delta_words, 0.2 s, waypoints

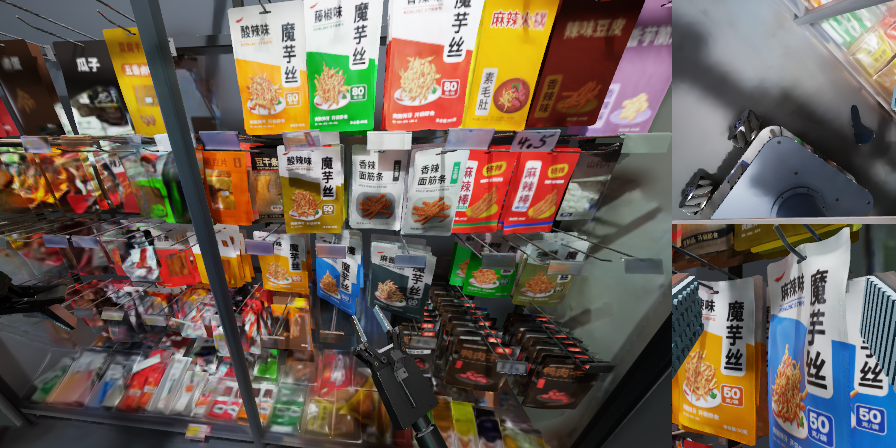R 71 414 404, -40 -43 81, 89 0 45, 60. L -494 306 246, 1 96 29, 77 -19 61, 84. Base. Camera 503, 0 38 93, 100 1 0

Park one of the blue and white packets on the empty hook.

R right 0 tipaway 0 open 1 L right 0 B509496500
